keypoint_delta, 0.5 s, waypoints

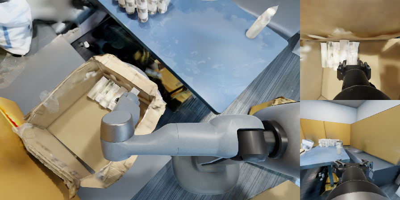R 907 648 337, -40 25 88, 91 -2 42, 103. L -192 1039 274, -31 93 19, 78 36 -51, 57. Camera 1091, 0 96 28, 100 0 0

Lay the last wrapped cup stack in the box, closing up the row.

L514373467467502472502482547
